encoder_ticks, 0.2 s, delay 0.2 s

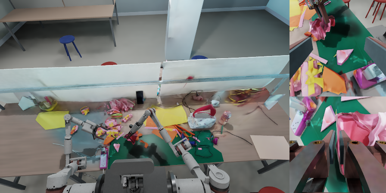R joints 149 -100 -118 -57 55 102 -5, 459 94 109, -20 54 -82, 68 -53 -51, 6. L joints -116 -77 86 -96 -82 120 70, 457 271 178, -23 -82 -52, -96 28 -3, 77. Camera -116 -50 1306, 65 -1 -76, -4 -100 -2
3740,911,700,1404,2679,3208,1992,6,727,1168,3031,957,1120,3414,2842,77

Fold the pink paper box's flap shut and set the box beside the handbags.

3769,903,726,1480,2608,3087,2112,4,707,1212,2998,993,1088,3445,2863,78
